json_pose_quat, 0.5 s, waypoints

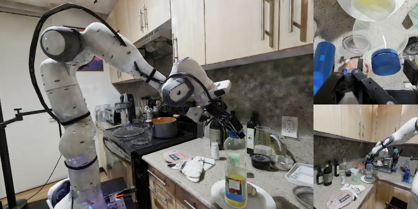R 541 -265 221, 55 -22 -81, 37 93 0, 66. Camera 32 -665 411, 41 90 -11, 90 -42 -6
{"arm": {"position": [0.541, -0.265, 0.221], "rotation": [0.304, 0.181, 0.934, -0.056], "gripper": 0.066}}

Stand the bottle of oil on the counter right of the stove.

{"arm": {"position": [0.542, -0.265, 0.221], "gripper": 0.012}}
